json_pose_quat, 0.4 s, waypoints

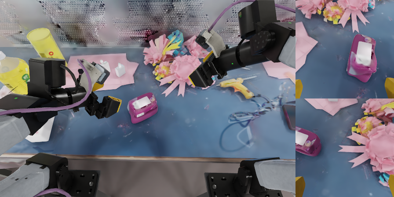R 307 -145 198, 41 56 -72, 80 -60 -1, 92. L 240 140 153, 57 -62 -54, -71 -70 5, 92. Camera -77 3 562, 59 3 -81, 2 -100 -2
{"right": {"position": [0.307, -0.145, 0.198], "rotation": [0.173, -0.831, -0.410, -0.334], "gripper": 0.092}, "left": {"position": [0.240, 0.140, 0.153], "rotation": [0.204, 0.814, -0.331, 0.432], "gripper": 0.092}}

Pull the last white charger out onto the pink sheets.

{"right": {"rotation": [0.174, -0.831, -0.410, -0.334], "gripper": 0.093}, "left": {"position": [0.265, 0.248, 0.226], "rotation": [0.097, 0.928, -0.153, 0.325], "gripper": 0.093}}
